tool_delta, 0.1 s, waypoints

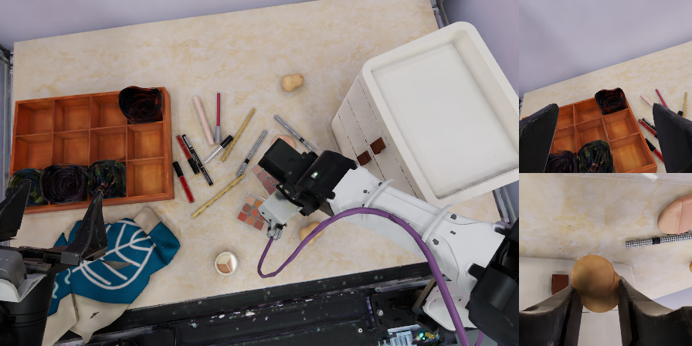R 126 691 172, 9 96 26, -70 -13 70, 29. L -272 446 76, 15 -13 98, 98 15 -13, 89. Camera 764, 0 97 23, 100 0 0

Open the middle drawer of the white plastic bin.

R610464464489506462482 L500500500
